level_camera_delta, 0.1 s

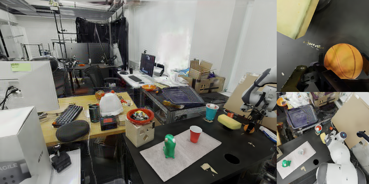R 815 594 826, -10 99 9, 72 1 70, 62. Camera 618, 0 35 94, 100 -1 0

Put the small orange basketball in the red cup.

R499502501501500500459
